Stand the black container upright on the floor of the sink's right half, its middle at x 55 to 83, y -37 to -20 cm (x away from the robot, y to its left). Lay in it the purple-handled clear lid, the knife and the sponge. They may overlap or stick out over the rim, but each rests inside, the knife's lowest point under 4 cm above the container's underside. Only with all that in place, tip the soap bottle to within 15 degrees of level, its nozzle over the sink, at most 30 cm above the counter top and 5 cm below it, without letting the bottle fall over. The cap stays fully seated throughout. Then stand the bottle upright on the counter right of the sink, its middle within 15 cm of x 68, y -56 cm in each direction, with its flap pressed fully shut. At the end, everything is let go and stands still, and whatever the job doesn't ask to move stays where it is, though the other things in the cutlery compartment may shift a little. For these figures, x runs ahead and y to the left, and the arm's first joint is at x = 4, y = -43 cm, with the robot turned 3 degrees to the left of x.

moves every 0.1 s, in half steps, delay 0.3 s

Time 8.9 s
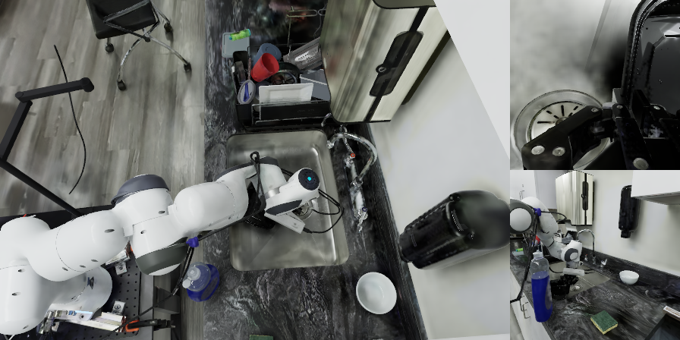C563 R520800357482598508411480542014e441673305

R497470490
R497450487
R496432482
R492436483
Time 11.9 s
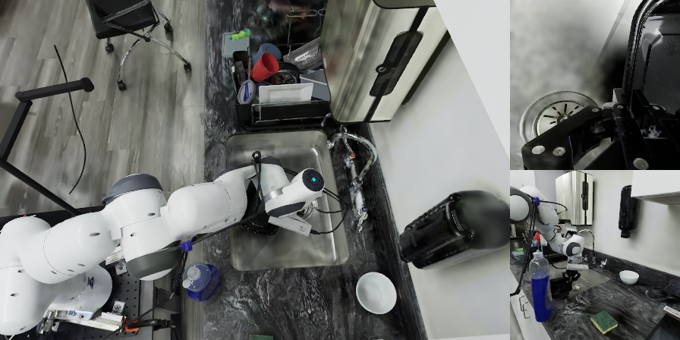C563 R521790349480598506406480527013e440665301

R523512462498464497490
R516526478498476497490
R513532490497484500490
R514534495496488498490
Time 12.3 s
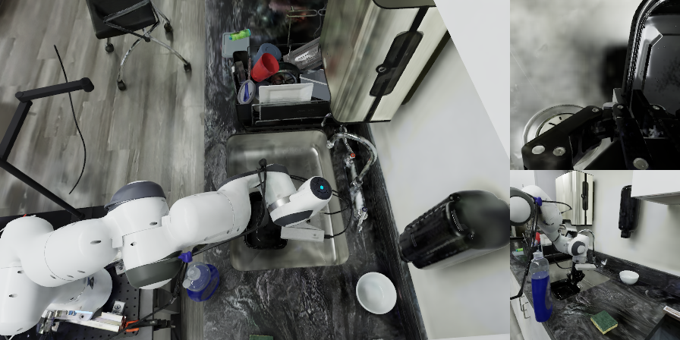C563 R524790339480598502402480504013e441666297

R515530496498490497490
R515528496498492497490
R516524498498492497490
R516522498496494495490
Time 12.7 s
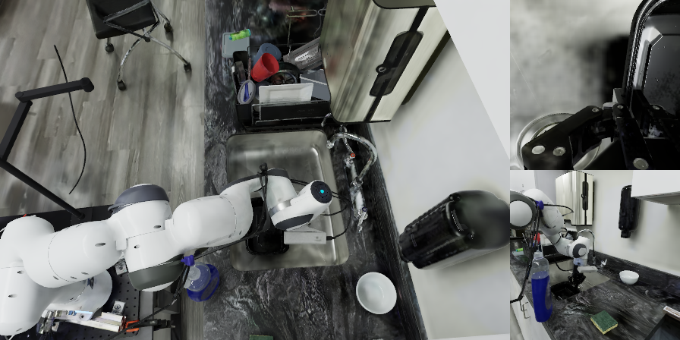C563 R524793337479598501402479497013e442668296

R516522498496494495490
R516524498496494495490
R517520499496494495490
R518514501498496494490
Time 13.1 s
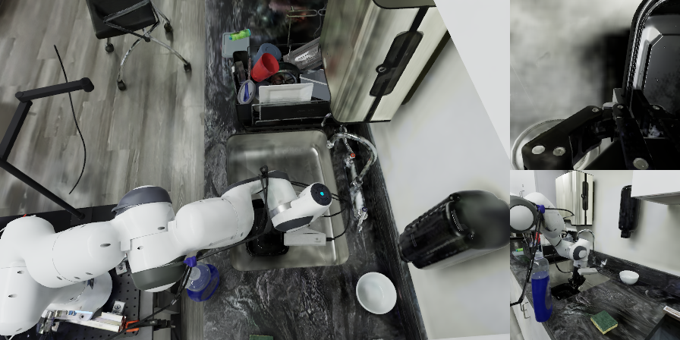C563 R524796337478598500402479496013e443671296

R518510501498496494490
R518506501498496494490
R517508499496496495490
R516508501496496495490
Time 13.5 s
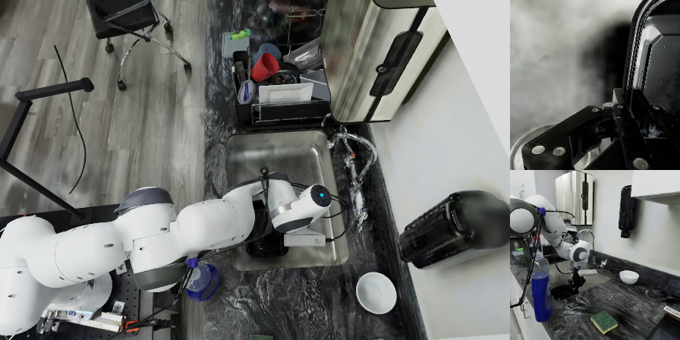C563 R524798337478598500402478496013e443673297

R514508499496496495490
R510508500496496495490
R506506498
R503506498
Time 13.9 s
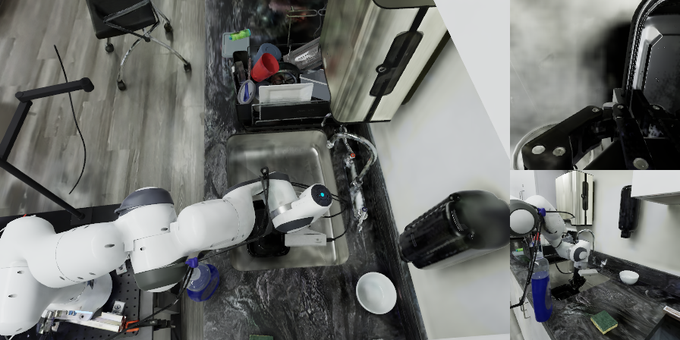C563 R525798337479598500402479496013e443673297

R503506498
R502506496
R502506496
R502506496
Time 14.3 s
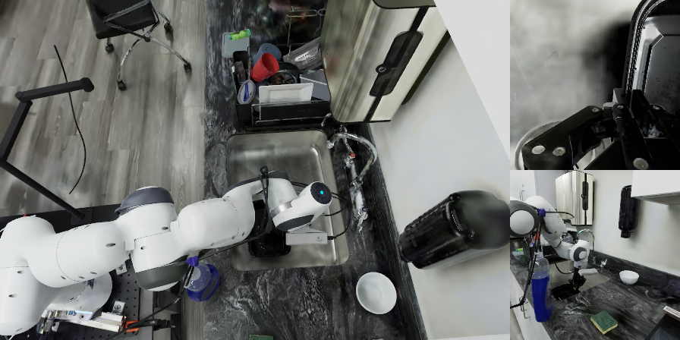C563 R526798337480598499402480494013e443674297

R502506496
R502504496
R500504497
hold
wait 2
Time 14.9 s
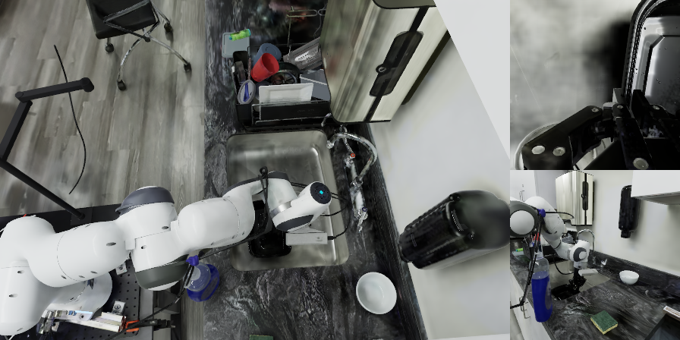C563 R526799337481598498402481494014e443674297

hold
hold
R497498500501500502526
R497498500501500502526
R497498500501500502526
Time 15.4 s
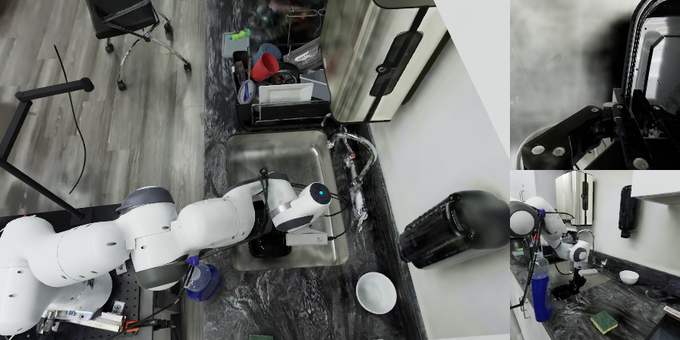C563 R527799337481598498402481494014e443674297

R495494504501500502517
R496486505501500502508
R498482507
R498482507
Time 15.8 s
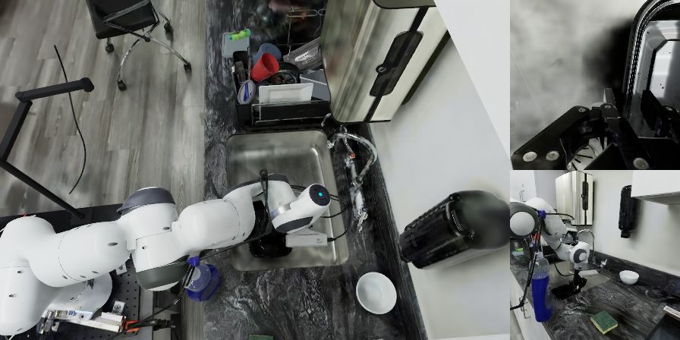C563 R527801336482598498402482494032e443675297

R496484505
R497486502
R494490499
R493494498
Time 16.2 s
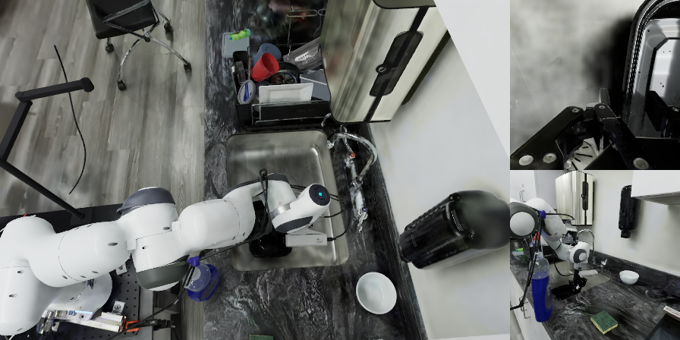C563 R527801337482598498402482494040e443675297

R490498497
R496470498
R504440499
R506400508
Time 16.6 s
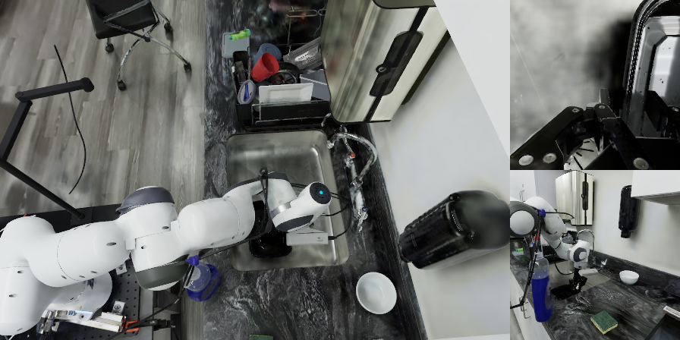C563 R527799337482598498402482494040e443674297

R505372516504502499500
R484358535508502494500
R461358551511504491500
R440362559513504490500
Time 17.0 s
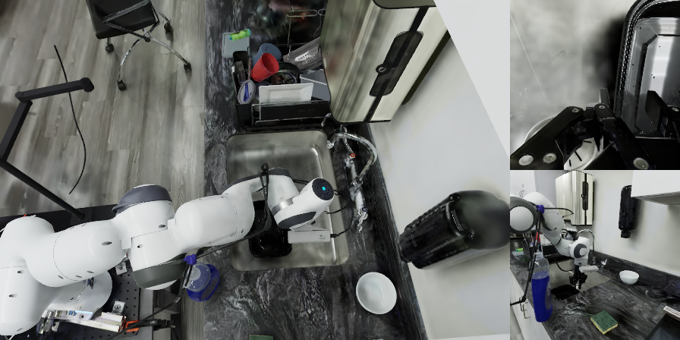C563 R528791337482598498402482493040e442670297

R431366564513504487500
R430370567513504487500
R432374568513504487500
R437378572514504489500
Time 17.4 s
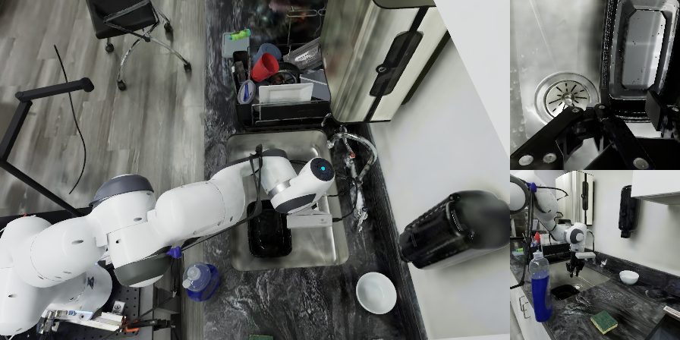C563 R526770346486599502401486493040e436655297

R442382578516504488500
R448386586515506491500
R453390592517506492500
R459392600516506495500
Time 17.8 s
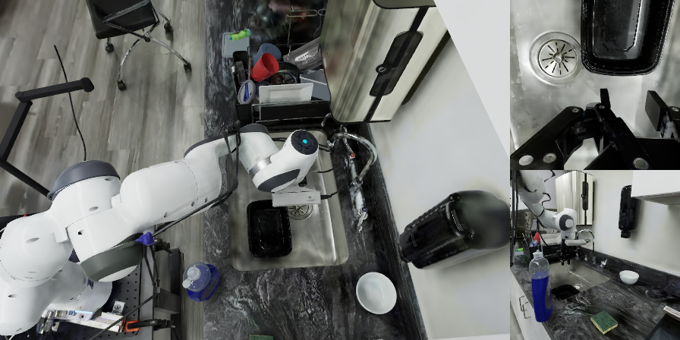C563 R517750358490599507401491492040e427640297

R461394603516504495500
R461394606516504498500
R462392608514504499500
R465390611516504501500
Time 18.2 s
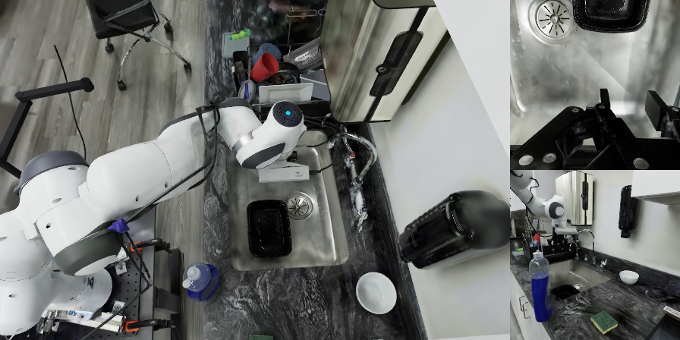C563 R509733372494599514400495493040e419632298

R470388617516502501500
R479410613514502502500
R487430607512502503500
R493448602512504503500
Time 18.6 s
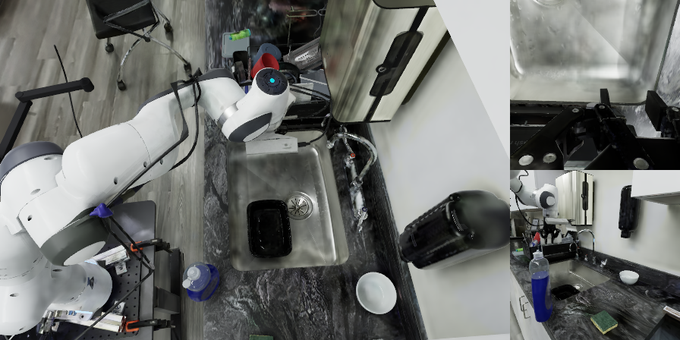C563 R502718388496598520400497493040e413628301

R503468579511504504500
R509484587511504504507
R512496594509502505507
R515500607509502505505
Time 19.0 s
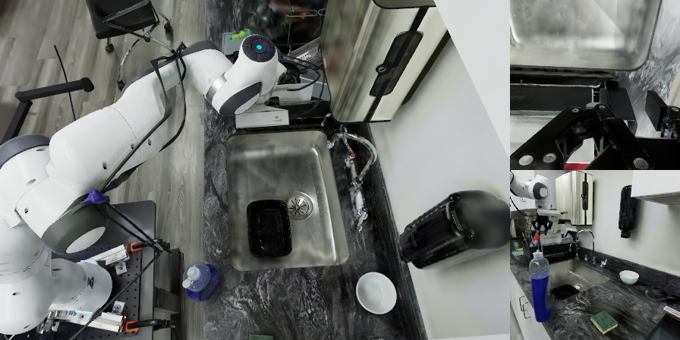C563 R497707401497597523400498493040e411628304

R517502591508502504500
R521510592505502504505
R526514589504502502505
R529516589504502502505
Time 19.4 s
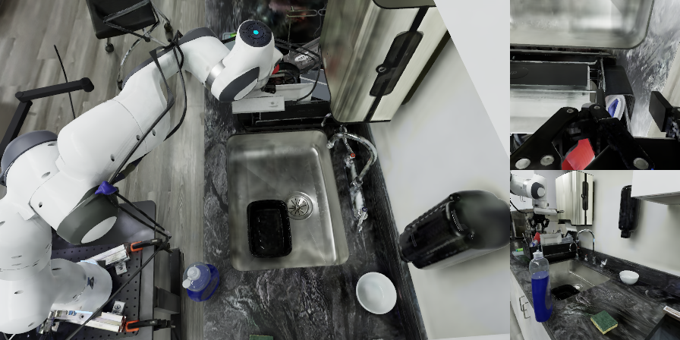C563 R494704413495596526400497493047e414632309

R531518585
R532518561
R533516553
R533514545
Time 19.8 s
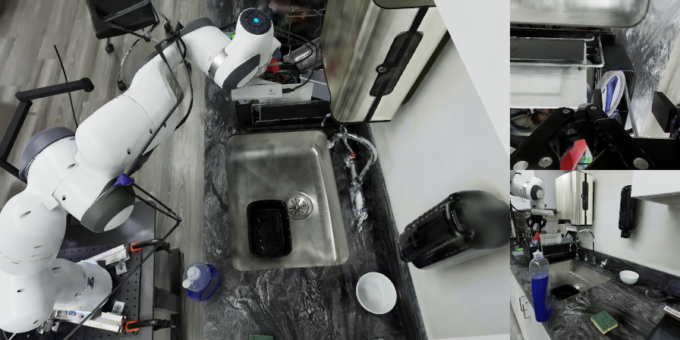C563 R492705425493596528400495492052e417638316

R530512542
R528512539502504499500
R527512535
R527514532
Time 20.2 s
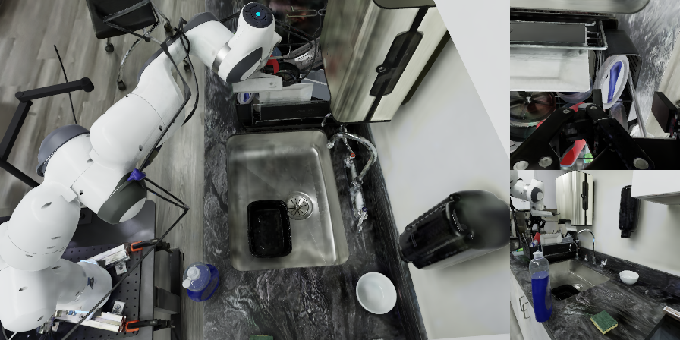C563 R492706432492596528401494492052e419644321

R528514529
R528514529
R527514525
R528514519
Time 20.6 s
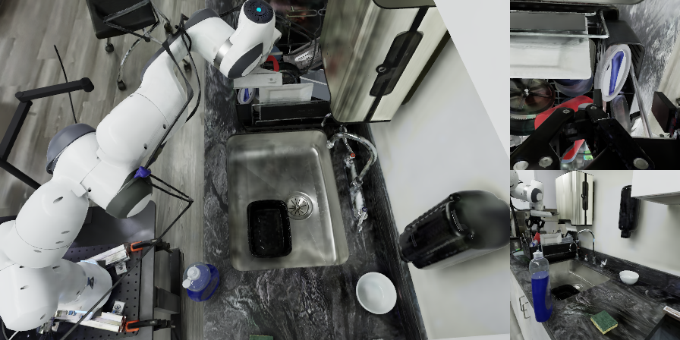C563 R492706436491595529401493492052e420649325

R525514513
R527512509
R525512506
R525510506
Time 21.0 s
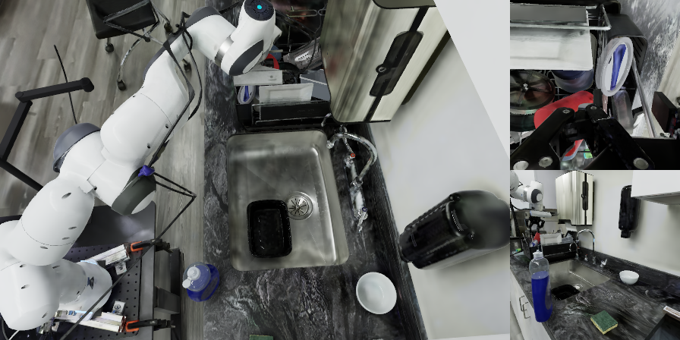C563 R492707438491595529401493492052e420652328

R522508506
R518500506
R514492505
R508488501
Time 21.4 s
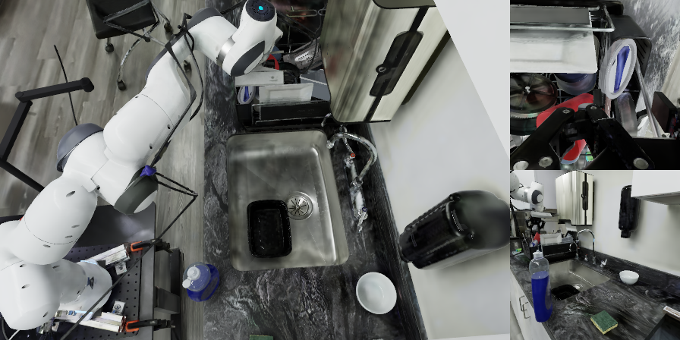C563 R494708439492596528401493492052e421654329

R504490499
R499494498
hold
R496502498
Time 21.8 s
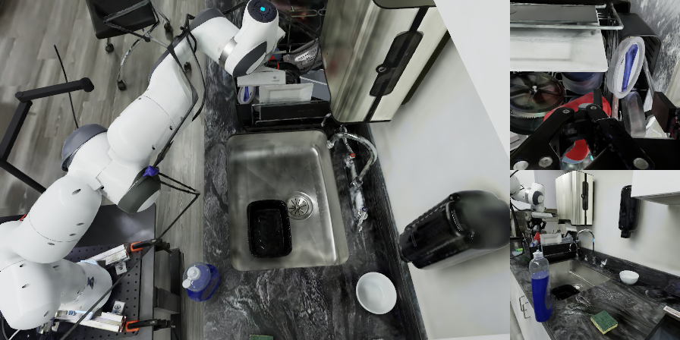C563 R496708440493595529400495493052e421657330

R496502498
R498502497
R498502497
R498502497
R498502497
R498502497
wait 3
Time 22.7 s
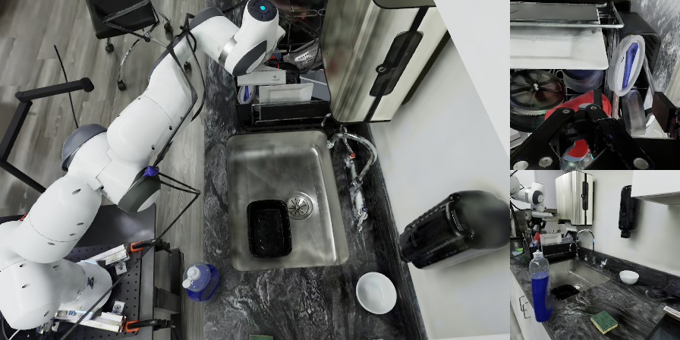C563 R496708440493595529400495493052e421657330

hold
R500496497
R498522507503500500504
R495546514
R491570525
R489586531
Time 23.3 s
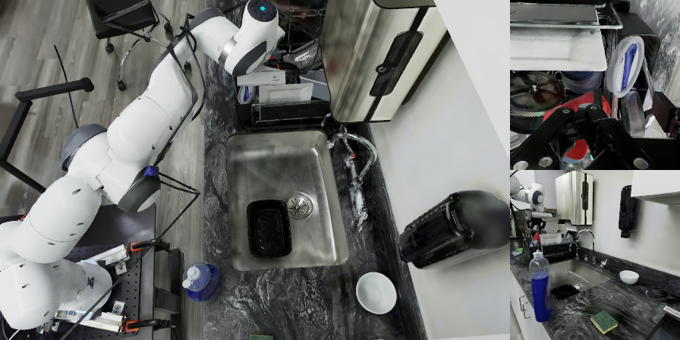C563 R495709440493595529400494493052e421657330

R494566528
R498558527
R502548526
R504544528
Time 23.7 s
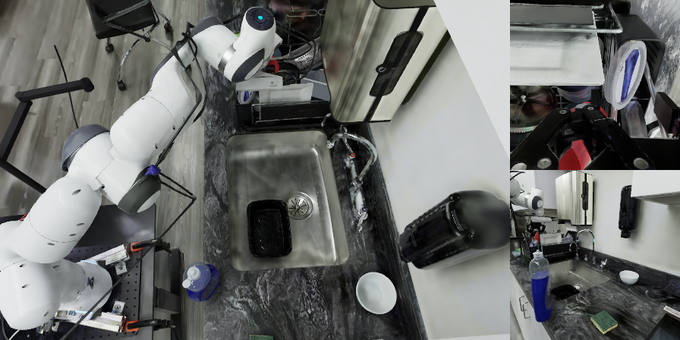C563 R494718441492596529400494493056e421657330

R503544530
R504534528
R506522524
R500510520503502498481
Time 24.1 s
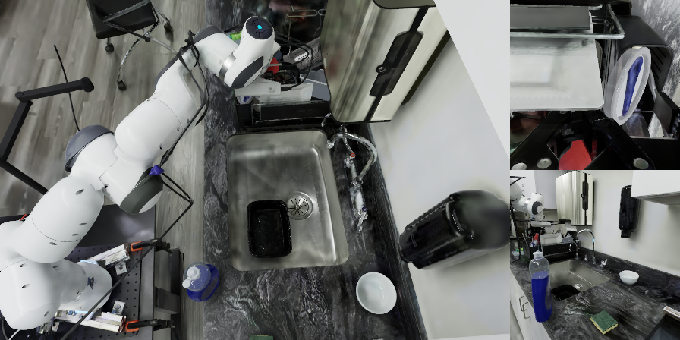C563 R493724443491595529401493493056e422659330

R495502516503502498481
R488498517502502496467
R481494515502500496477
R479490512500500497470
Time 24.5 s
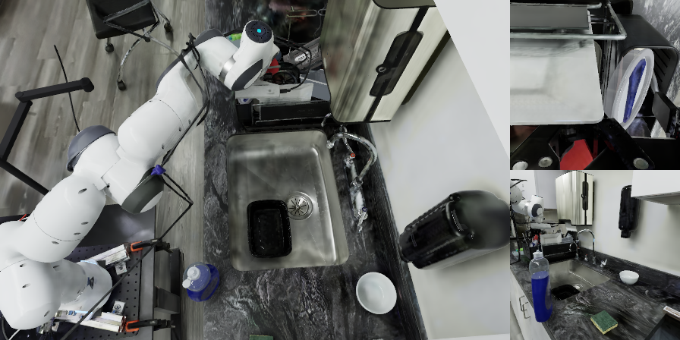C563 R492727444491595529401493493048e422660331

R479488509502500499477
R485500507502500499479
R492506506502500499485
R496506508502500499485
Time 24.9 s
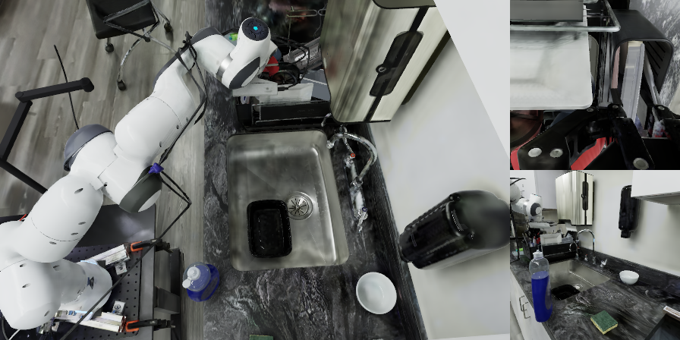C563 R491725445492595529400494493018e421658331

R498506507502500499485
R498506507
R498506507
R498506507
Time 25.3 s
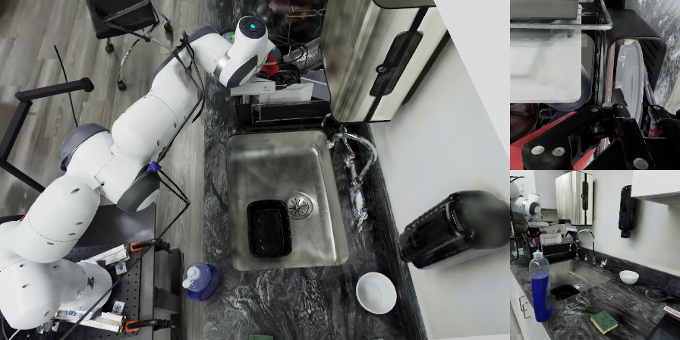C563 R490725445492595529400494493014e421656330

R498506507
R498506507
R496490505
R497472502
R496448498
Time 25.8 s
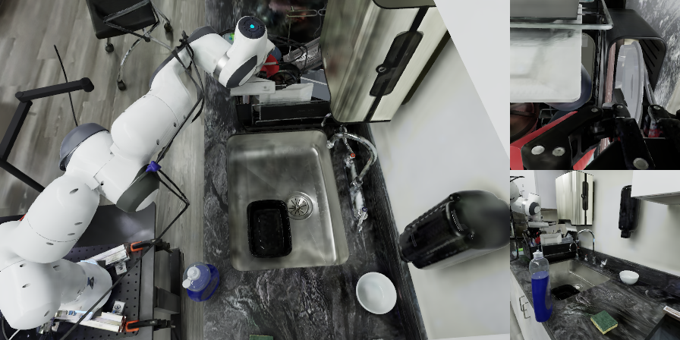C563 R490725445493595529400495493014e421656330

R495426494
R493402475
R490386455
R486390440
R483402429499500506490
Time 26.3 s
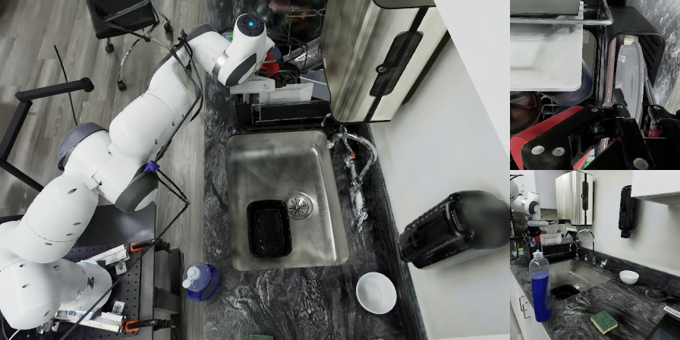C563 R490722445494595530400496493014e420654329

R480432442499500508490
R480458458499498508490
R480476475499496508490
R482484486501496507490
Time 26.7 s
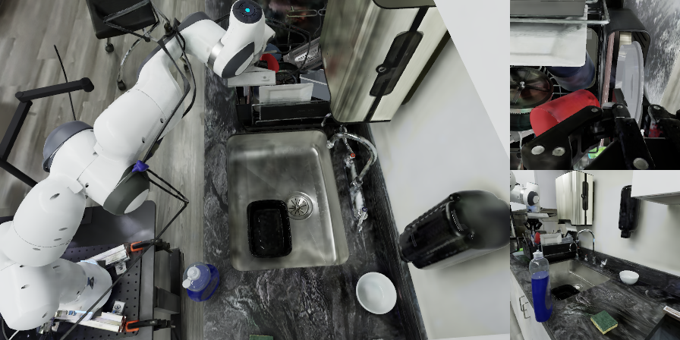C563 R490708440496595530400498495014e418647326

R484484492501496507490
R487480493502496506490
R491478492502496506490
R495482491
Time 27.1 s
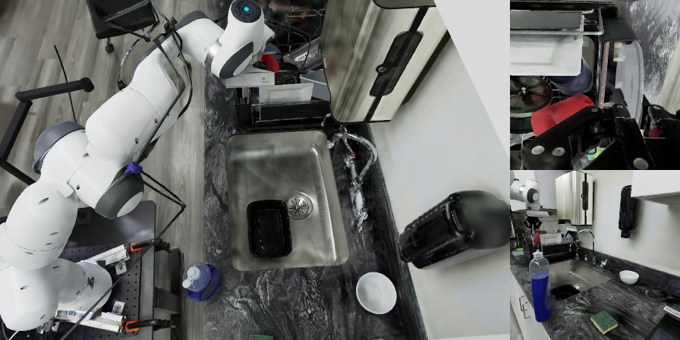C563 R489707437496596529400497495014e417643323

R498488494
hold
hold
R501506504
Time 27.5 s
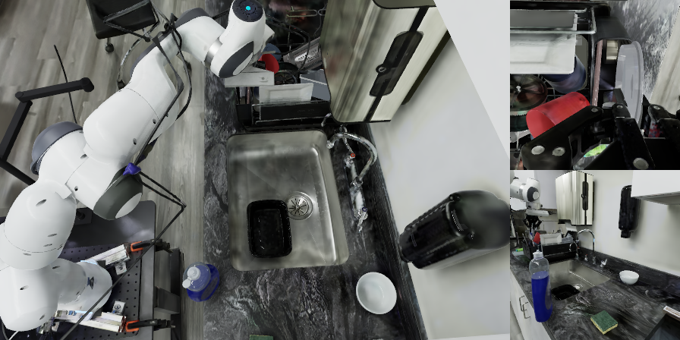C563 R488704436493595530400494494014e417642322

R501506504
R502506503
R502504503
R504504505
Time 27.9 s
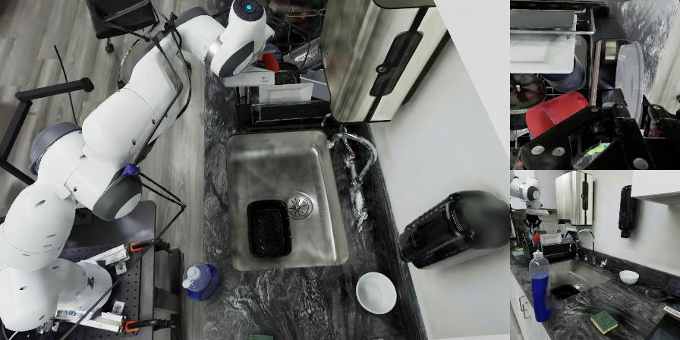C563 R487704435492595530400494493014e417642321

R504502505
R504502505
R504502505
R504502505
R504500505
R504498505
R504498505
R504498505
R508502481494512499490
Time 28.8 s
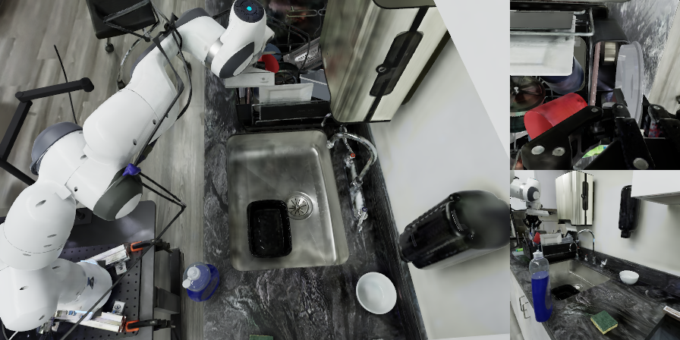C563 R487704435492595530400494493014e417642321

R511506456490522500490
R516512427483534501490
R515514402477540500490
R506510404479536499490
R502510392476538498490
R500512383473540498490
R498512393475536497490
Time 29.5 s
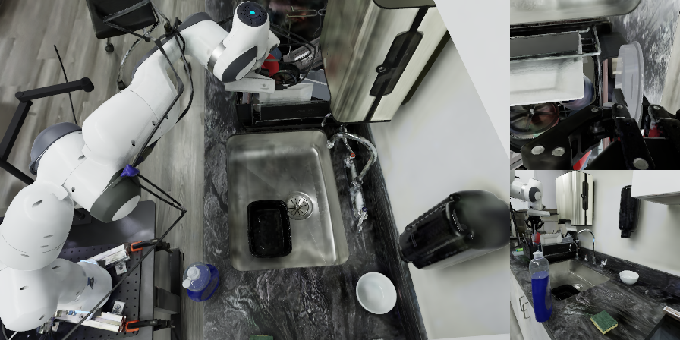C563 R491707429494596526401492506014e417641320

R498520387474538495490
R500526383472540494490
R501526393475536494490
R502532392474536492490
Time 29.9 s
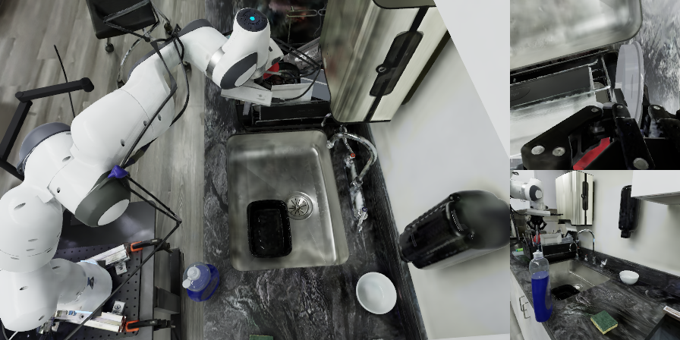C563 R493708418497598519403492523014e414636317

R505538392471538489490
R502538402473534488490
R505544405473534485490
R506550407474536482490
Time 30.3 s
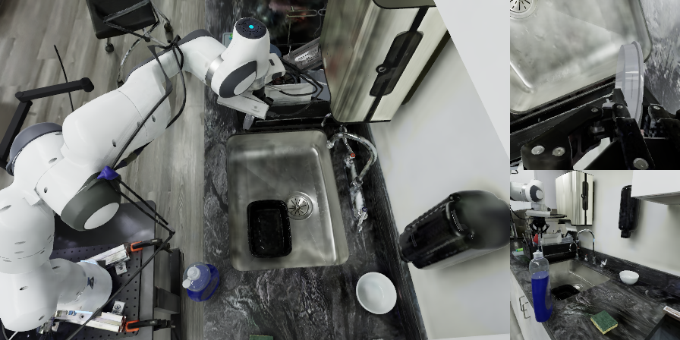C563 R495713407499600509408496540014e412633315

R504546414475532484490
R505550412474532482490
R507552411475534481490
R506548417475532481490
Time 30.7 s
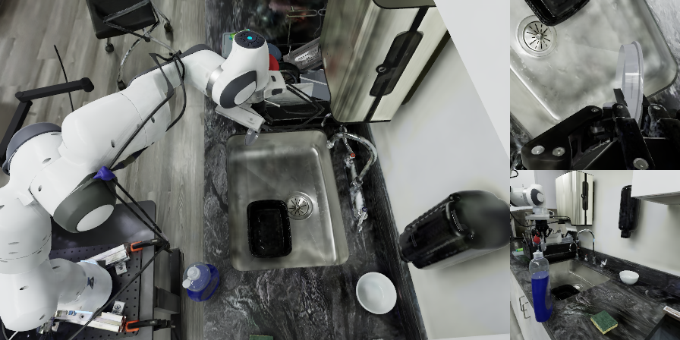C563 R498719397503600499415503552014e411632314

R506552417475532481490
R508556415474532480490
R509552424475530481490
R512558425475530481490
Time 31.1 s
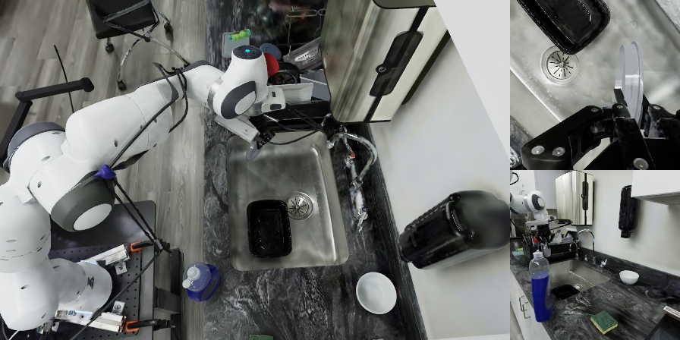C563 R500729385508599485425516565014e411632315

R514562423475532481490
R515560428476530483490
R515562425475530481490
R515562422475532481490
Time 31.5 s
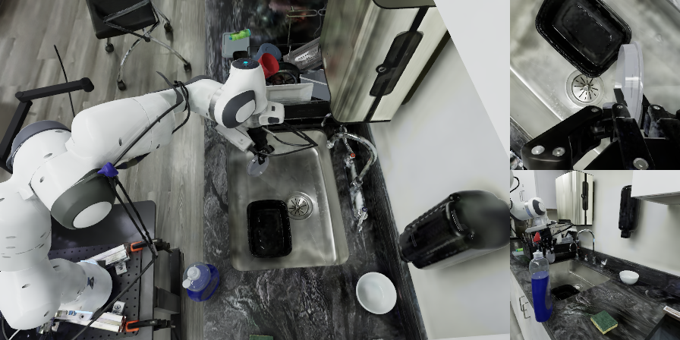C563 R502737375511596473437528573014e411633316

R514556426475530481490
R512558425474530482490
R513558422472532484490
R512552427473530485490
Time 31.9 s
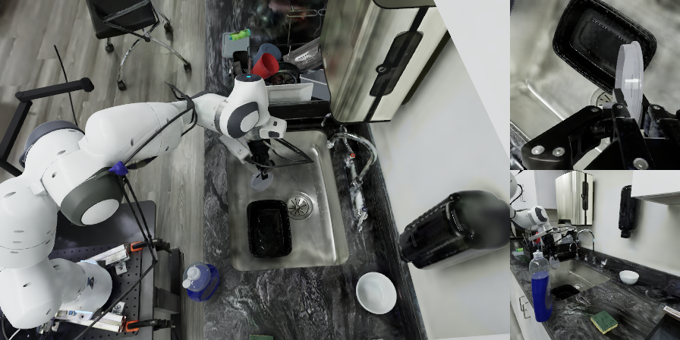C563 R505747366512592462451539578014e414637319

R516552427472530484490
R521552426471532482490
R520548431472530484490
R520552431472530484490
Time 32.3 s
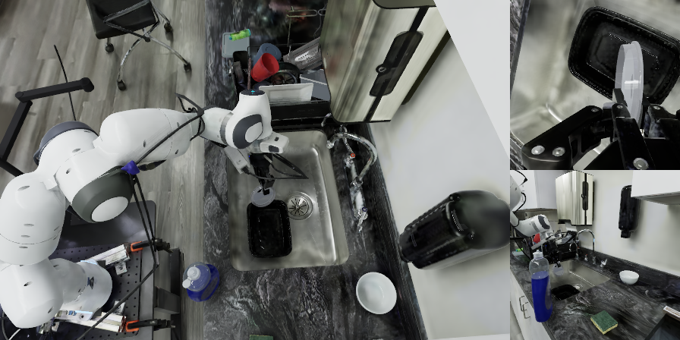C563 R506756356511587451465549580014e416642322

R523556432472530484490
R523556432472528484490
R521566436475524487490
R517572441477518487490
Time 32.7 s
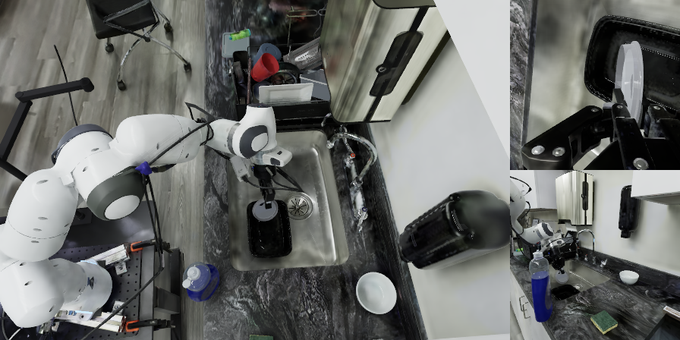C563 R509765346507581441480559578014e420649325

R515574445481514489490
R511558456485510491490
R511552466488506491490
R512544473492502493490
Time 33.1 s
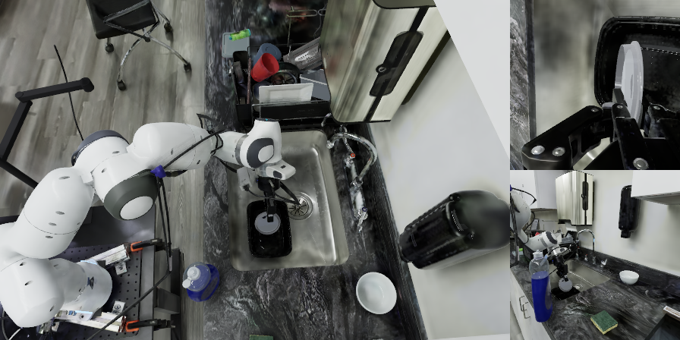C563 R510774339504576435490565575014e424657328

R512540476495502494490
R511538479495500494490
R511532479495500494490
R511524481496500495490
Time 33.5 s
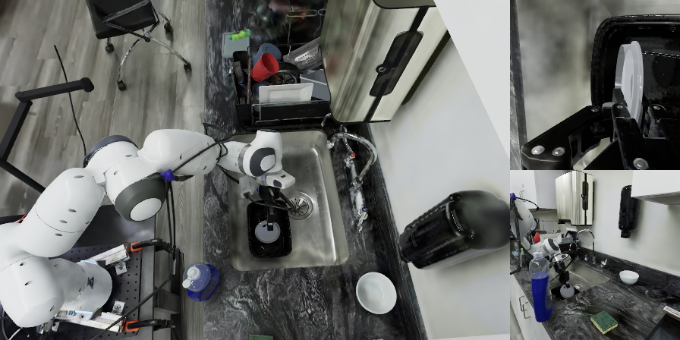C563 R511784334502572431494569572014e426664329

R511520484496500495490
R510518487
R509520488
R507522487
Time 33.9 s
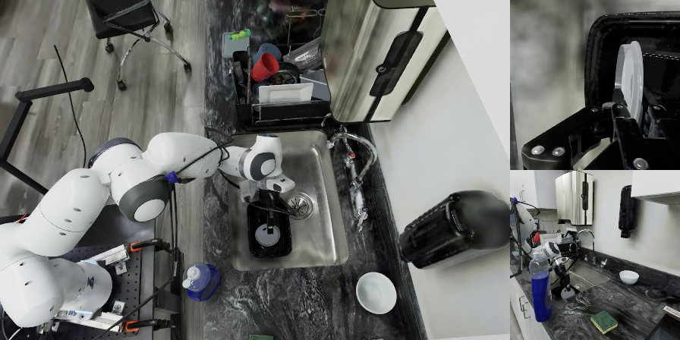C563 R511789332503572430494570571014e427668330

R507524487
R509518485
R510512487
R510506487
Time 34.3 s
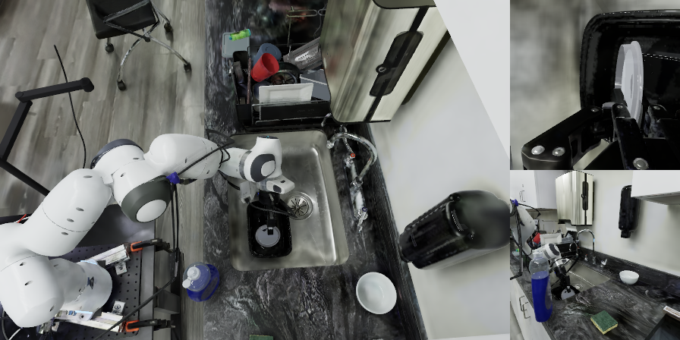C563 R511792332503571430494570571014e427670330

R509502488
R507502487
R507502487
R504502489
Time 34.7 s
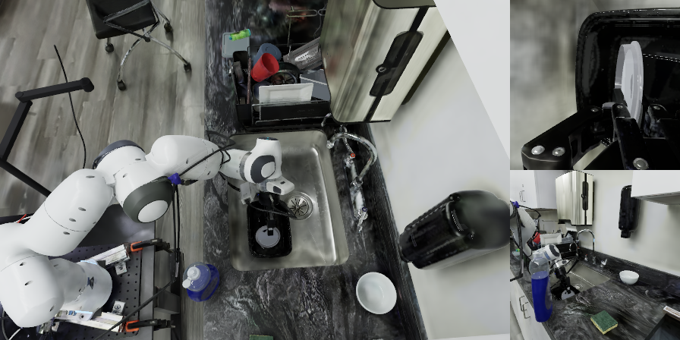C563 R511793332503571430494570571014e428671330

R502504493
R498504497
R496502501
R495500504
